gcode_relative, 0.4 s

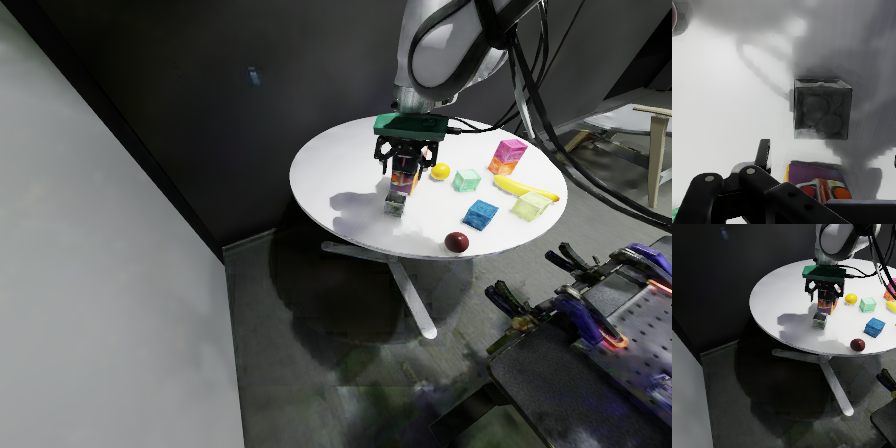R 599 163 123, -1 2 -100, 76 65 0, 88. Camera 222 510 455, 65 -25 -71, -43 -90 -8

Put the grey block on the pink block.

G91 G1 X-1.4 Y1.5 Z-13.6 A0.0 B0.0 C0.0 S88.1
